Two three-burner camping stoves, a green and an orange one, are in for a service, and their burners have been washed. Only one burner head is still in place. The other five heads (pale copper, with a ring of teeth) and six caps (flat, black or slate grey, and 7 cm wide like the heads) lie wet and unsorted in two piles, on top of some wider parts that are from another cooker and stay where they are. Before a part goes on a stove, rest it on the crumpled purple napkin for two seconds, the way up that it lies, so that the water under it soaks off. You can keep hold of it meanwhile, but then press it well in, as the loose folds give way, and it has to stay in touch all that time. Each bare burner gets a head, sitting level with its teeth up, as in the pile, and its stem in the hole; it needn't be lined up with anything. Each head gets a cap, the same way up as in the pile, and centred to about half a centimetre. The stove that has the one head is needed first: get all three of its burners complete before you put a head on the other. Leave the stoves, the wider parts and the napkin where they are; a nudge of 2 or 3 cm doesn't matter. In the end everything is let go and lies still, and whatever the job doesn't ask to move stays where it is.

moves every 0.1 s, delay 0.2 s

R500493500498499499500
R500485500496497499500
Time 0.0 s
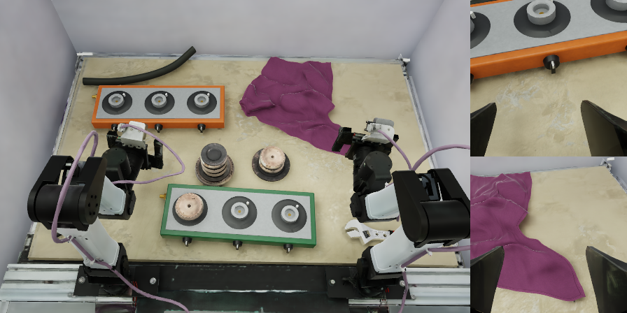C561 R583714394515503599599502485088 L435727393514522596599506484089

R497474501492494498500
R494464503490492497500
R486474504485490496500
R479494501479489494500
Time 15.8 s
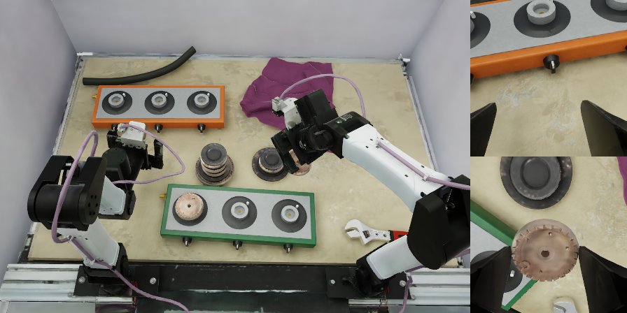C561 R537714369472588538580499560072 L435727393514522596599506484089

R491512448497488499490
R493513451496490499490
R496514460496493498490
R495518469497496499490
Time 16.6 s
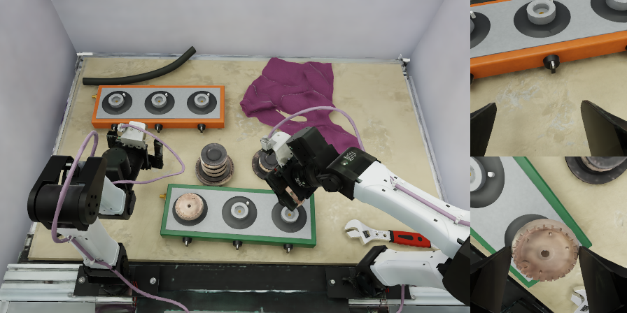C561 R531714347464587533567500574072 L435727393514522596599506484089

R499517491
R500518490498499498490
R500518490497499498490
R501518490497499498490
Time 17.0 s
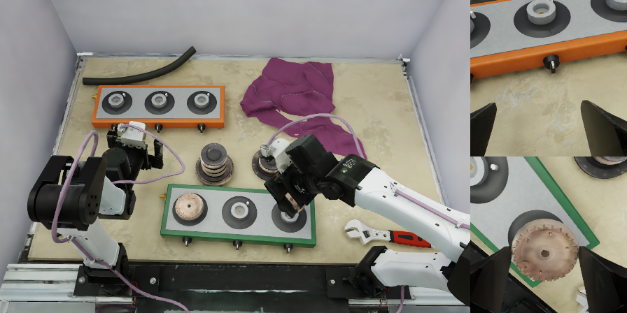C561 R531716345464587533567500574072 L435727393514522596599506484089

R501518490497499498490
R501517491497499498490
R500514493
R499512494
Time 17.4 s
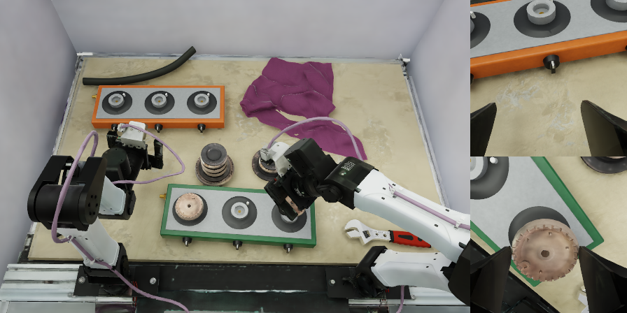C561 R532718343465588532567500574072 L435727393514522596599506484089

R499512494
R499512494
R500511495
R500508498
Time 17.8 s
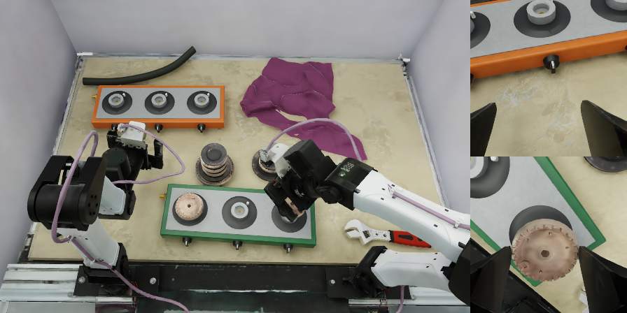C561 R532719343465588531567500574072 L435727393514522596599506484089

R499504500
R498502500
hold
hold
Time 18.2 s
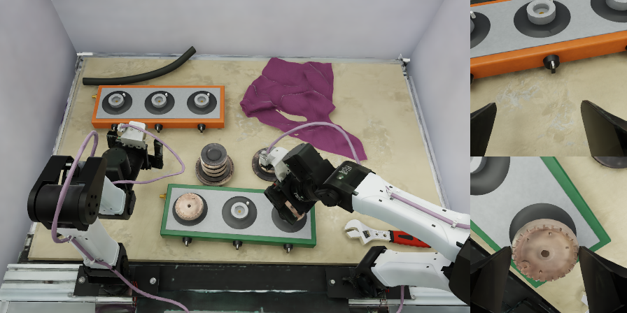C561 R532720342465589531567500575072 L435727393514522596599506484089

R501502499
R501502499
hold
hold
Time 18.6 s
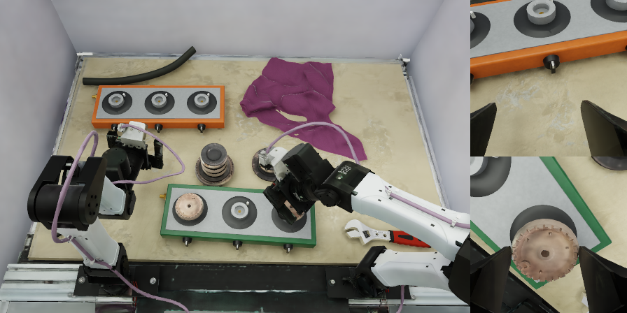C561 R532721342465589531567500575072 L435727393514522596599506484089

R501505498
R501509496
R501509496
R500508498
R498505500
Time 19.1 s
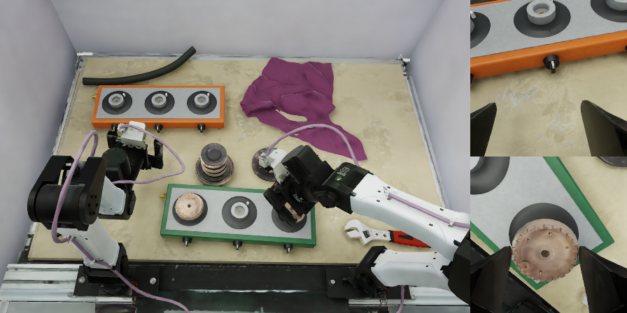C561 R532723341466589529566500575072 L435727393514522596599506484089

R498505501
R498506501
R498506502
R498506502
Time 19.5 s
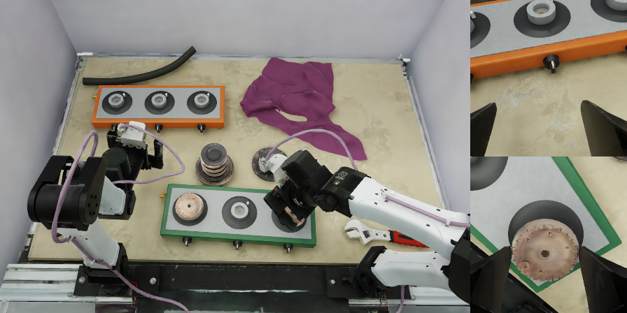C561 R533726340466590529566501575072 L435727393514522596599506484089

R499504501
R500503500
hold
hold
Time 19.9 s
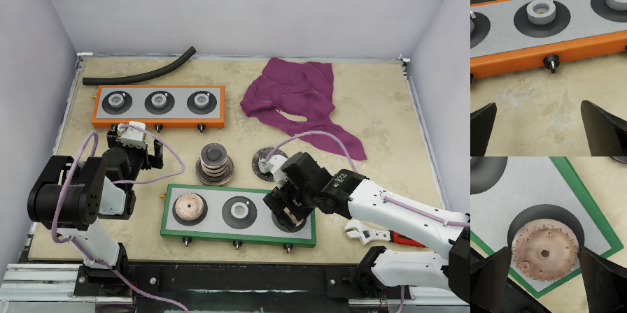C561 R532727340465589530566501575072 L435727393514522596599506484089

hold
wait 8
R501502500500500500516
R501502500500500500516
R501501499500500500514
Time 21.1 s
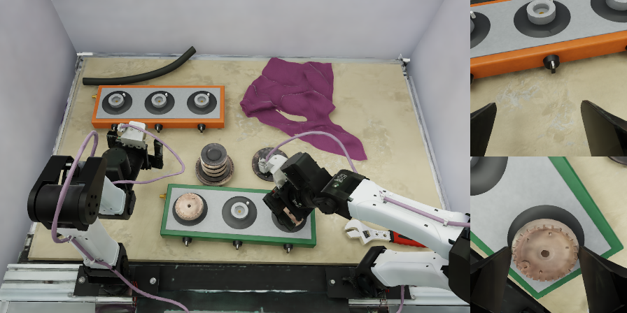C561 R532727340465589530567501575073 L435727393514522596599506484089

R499496501
R498494502
R498495502
R498495502
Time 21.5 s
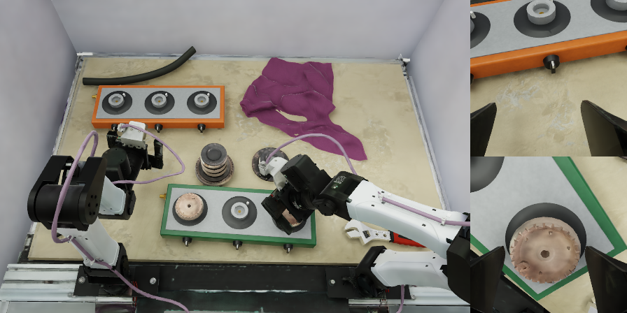C561 R533729340466589530567501575086 L435727393514522596599506484089

R498487502
R499480502501502501500
R498469506501503501500
R498461509501505500500
R494467520501506501500
R491478530502507502500
R492493531501506501500
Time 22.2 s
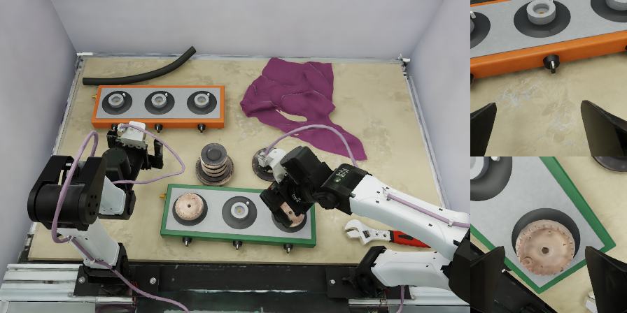C561 R530720342464588532568501573086 L435727393514522596599506484089

R491499535501507501500
R486495541504506504500
R482490543506505506500
R483491546506506505500
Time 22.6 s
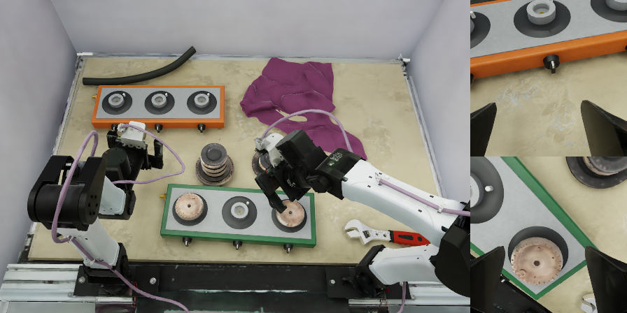C561 R528718350466588534572501569086 L435727393514522596599506484089

R484495547504506504500
R485499549503506502500
R487502551503507502500
R488504549502507502500
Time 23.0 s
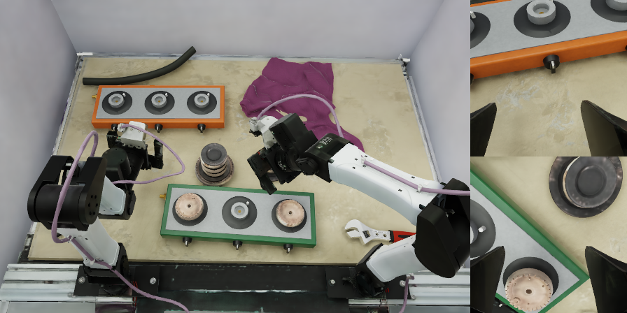C561 R523718362466586539576501565086 L435727393514522596599506484089

R488505549503507502500
R489506548502507502500
R490507545502506501500
R494504534502505501500
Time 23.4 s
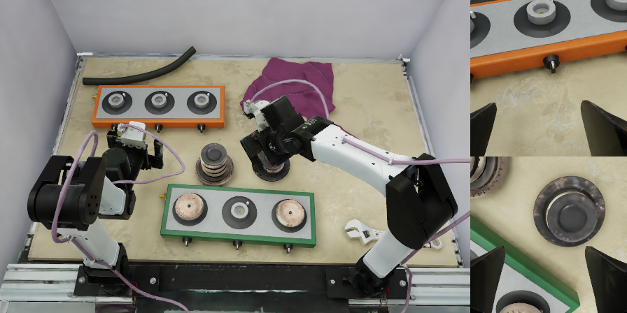C561 R519721376469586541580501560086 L435727393514522596599506484089

R501508523500504500500
R507510514499503499500
R509513511498503498500
R508511510498503499500
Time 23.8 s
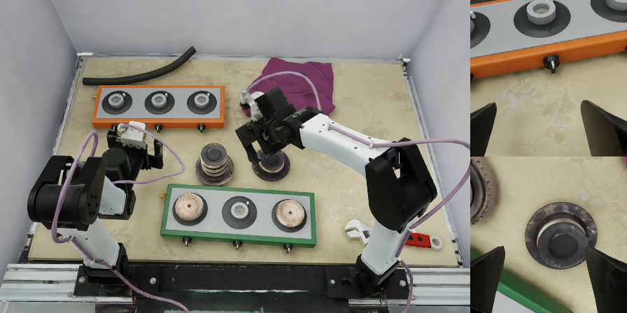C561 R518725384471586541582501557086 L435727393514522596599506484089

R507509507499502499500
R506506505499501499500
R507506504
R508508502499501499500
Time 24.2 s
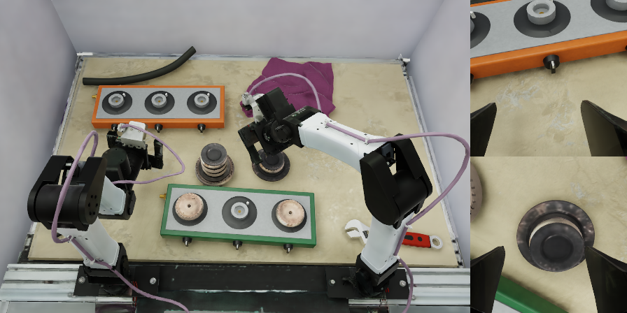C561 R520728384474588539584501555086 L435727393514522596599506484089

R510511501498501498500
R510513499497500498500
R510513498497500498500
R509513498497500498500
